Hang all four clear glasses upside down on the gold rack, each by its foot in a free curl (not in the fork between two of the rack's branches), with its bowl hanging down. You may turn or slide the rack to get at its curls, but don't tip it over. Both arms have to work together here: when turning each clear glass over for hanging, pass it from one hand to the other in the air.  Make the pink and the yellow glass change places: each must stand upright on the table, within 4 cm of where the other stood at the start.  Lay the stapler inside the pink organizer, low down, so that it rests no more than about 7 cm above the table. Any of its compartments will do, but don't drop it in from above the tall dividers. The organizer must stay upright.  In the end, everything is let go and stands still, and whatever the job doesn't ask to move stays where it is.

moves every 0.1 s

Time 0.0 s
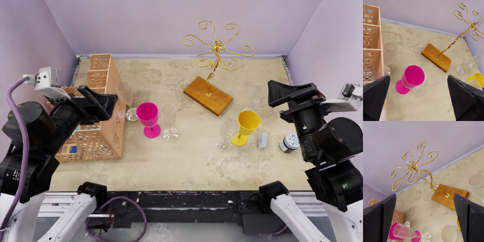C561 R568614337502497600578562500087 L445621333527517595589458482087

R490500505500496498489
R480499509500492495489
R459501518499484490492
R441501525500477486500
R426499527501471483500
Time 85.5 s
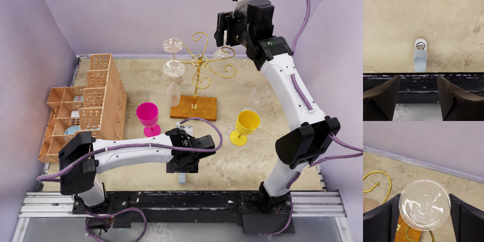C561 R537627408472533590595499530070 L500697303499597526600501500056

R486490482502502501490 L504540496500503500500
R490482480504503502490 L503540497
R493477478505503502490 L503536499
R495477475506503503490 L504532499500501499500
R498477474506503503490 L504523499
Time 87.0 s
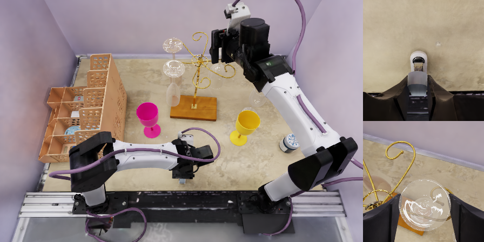C561 R534628391473533590595497530070 L501712302499597526600501497023

R520484494504501503490 L497501498500500501486
R519484495504501503490 L495487499
R517484494504500502490 L494472499499501502490
R516485496504499502490 L482449503500501501490
R516486497504499502490 L473425507500502499490
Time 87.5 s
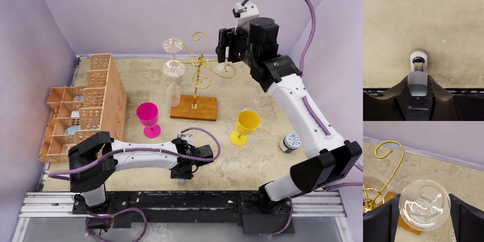C561 R539627392473533591596499528070 L498708301497597525600505496023

R515486500503499501490 L461410510502502495490
R513486501504499501490 L449407512503502494490
R510485503504499501490 L435418508503502497490
R508485506504499500490 L427428504502503499490
R505485509504499500490 L422438499502503500490
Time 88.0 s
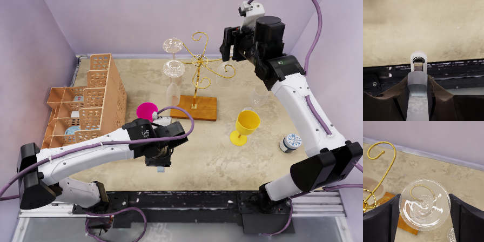C561 R542627393473532591596500528070 L480679305505596528600496495023

R503485511504500500490 L419442497502503500490
R500488512503500500490 L416449493504503500490
R498489511 L415455490505503501490
R496489508 L416464487506502503490
R494489505 L418470486507502504490
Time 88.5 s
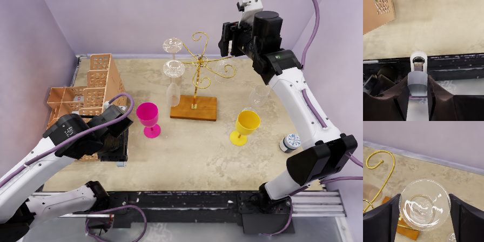C561 R541626397473532591596500528070 L449664304506593535600494498023

R494490502 L425478486507500507490
R492491500503500500490 L431483487506499510490
R495497499503500500490 L439486488504500512490
R499502500503501500490 L445487491502500514490
R502508501503501500490 L449485493501500514490
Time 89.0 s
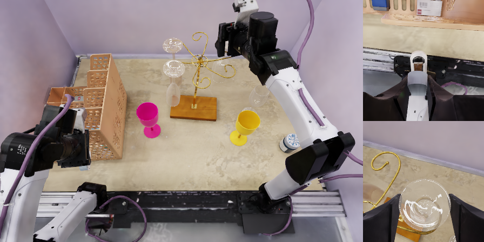C561 R538628398472532591595499530070 L422660300489592538599506513023

R503511500 L452482493501501515490
R503507498503501501490 L448483503500502513490
R504500497505501501490 L444485514497503512490
R504497495503501501490 L444496533497506508490
R504497494 L446504550498510505490
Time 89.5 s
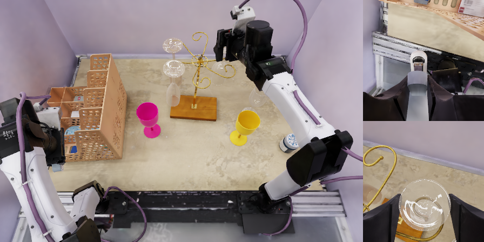C561 R538633399472530591596499529070 L403660301477594526596518520023

R504497494 L450515560501512503490
R505497494 L452524562503510501490
R504497494 L457533559504508500490
R504497494 L462538554504507500490
R504498495 L470536544505506500490
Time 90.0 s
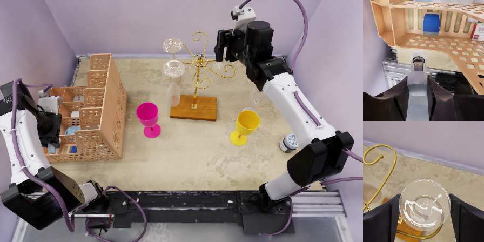C561 R538633398472530591596499529070 L388675320485597519599514507023

R503498496 L475533537505504500490
R503498498 L482524525506502501490
R502498499 L487518517506501502490
R501498500 L491508511506500502490
R501498501 L493500508506500502490
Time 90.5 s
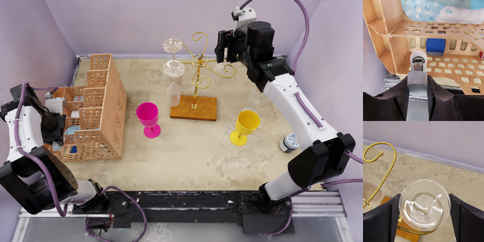C561 R539633397473530591596499529070 L384686326486597520599513504023

R501498501 L493495507506499502490
R501498501 L495495505505499501490
R500498500 L496496503504499501490
R499498500 L496496503504499500490
R499498500 L497496502503499500490
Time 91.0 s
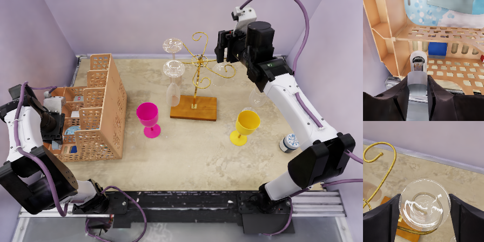C561 R539633397473530591596499529070 L383686327486596522599514505023

R500498500 L498496502
R500498501 L499496502
R500498501 L500496502
R499498500 L499496501
R500498500 L499496501
R500498501 L499496501
